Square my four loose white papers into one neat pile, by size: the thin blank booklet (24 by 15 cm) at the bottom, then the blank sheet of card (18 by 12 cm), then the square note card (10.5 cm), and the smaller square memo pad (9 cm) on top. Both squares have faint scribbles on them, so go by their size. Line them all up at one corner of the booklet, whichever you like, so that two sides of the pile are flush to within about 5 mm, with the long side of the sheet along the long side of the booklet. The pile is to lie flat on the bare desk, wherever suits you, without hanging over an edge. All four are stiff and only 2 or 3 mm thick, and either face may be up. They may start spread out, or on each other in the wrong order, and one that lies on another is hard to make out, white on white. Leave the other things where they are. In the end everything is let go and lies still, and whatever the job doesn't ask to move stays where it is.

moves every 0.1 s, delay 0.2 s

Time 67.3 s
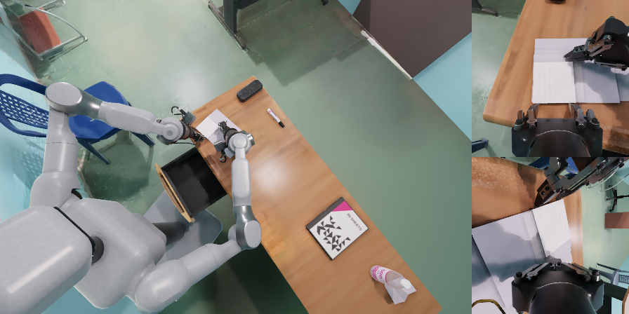C576 R480785369466570563467429562000e508733232 L457786354525593528573501432059e354683347

R497502499
R496502500
R496501500
R497502499
R497502499
R496501500
R496502500
R497502499
R497501499
R497497500 L497499497
R498493500 L493498493
R498489500 L491493491
R499486501 L491488492
R499482503 L490480495
R498479505 L488474497
R502472501 L481470501500500499515
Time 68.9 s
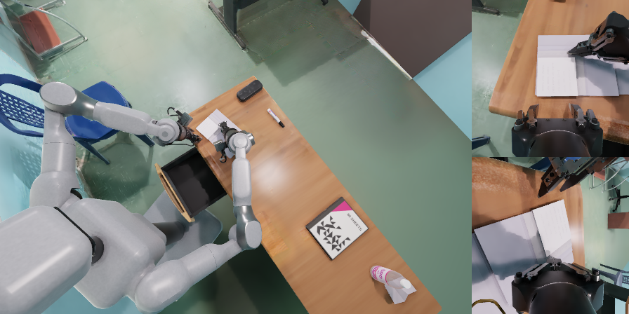C576 R481783368467572561467430564000e509732231 L452782351525593528574501432059e349681346

R507466496 L476469504500500500515
R512462489502499501518 L474470507501500500523
R512462482502499501518 L476471507501501499516e466496489
R516464472503499500540 L486484503500500499510e480499493
R517466465503499500540 L498494500
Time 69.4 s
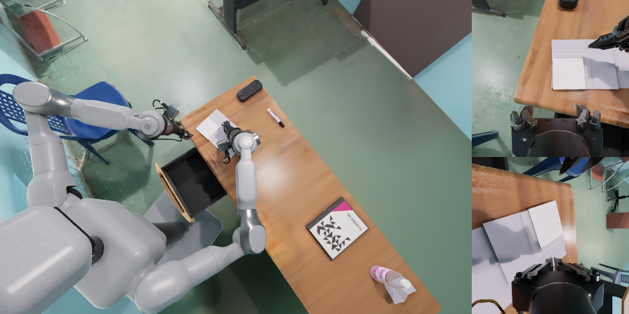C576 R487772362466572561467431564014e514728225 L439767353525593528573501432085e337676343

R516470464502499500540 L501499498
R512472467502499500540
R504481484502499501532
R497489498502499501518
R493493503502498501506
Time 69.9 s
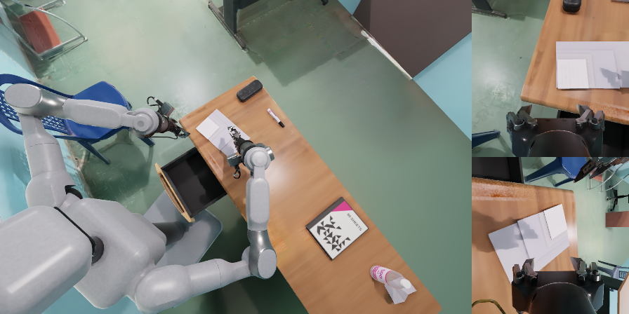C576 R497761345467572562467430564082e520724211 L439766354525593528574500432087e332676342

R494493503
R495493503
R495493503
R496494502
R497495502
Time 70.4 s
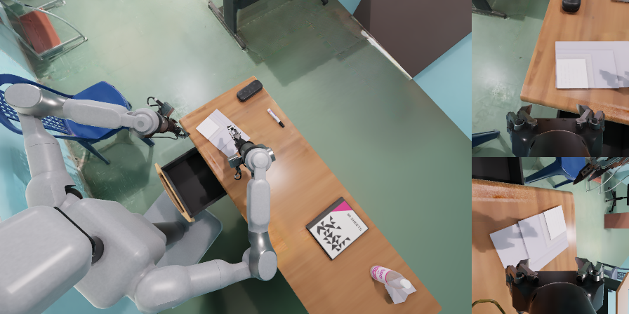C576 R495761345466571562467430563087e520724210 L439766353525593528574500432087e332676342

R499497501
hold
hold
hold
hold
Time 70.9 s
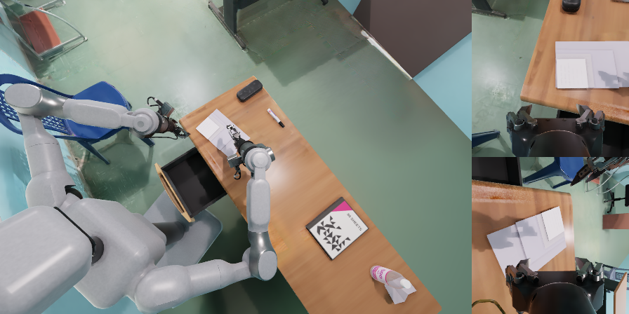C576 R495759346466570562467429562087e520724210 L439766353525593528574500432087e332676342

hold
hold
hold
hold
hold
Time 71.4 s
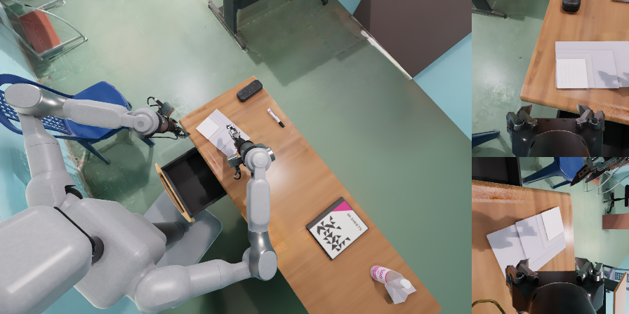C576 R495759346465570562467429562087e520724210 L439766353525593528574500432087e332676342

hold
hold
hold
hold
hold
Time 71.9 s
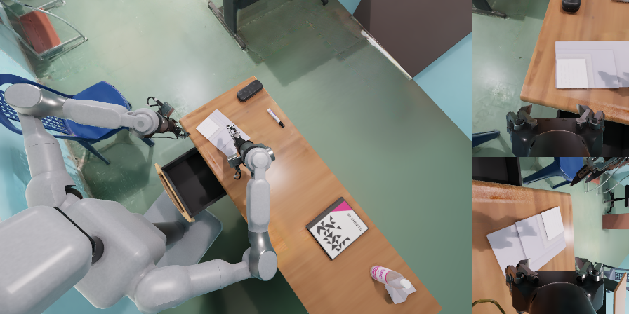C576 R495759346466570562467429562087e520724210 L439766353525593528574500432087e332676342

done
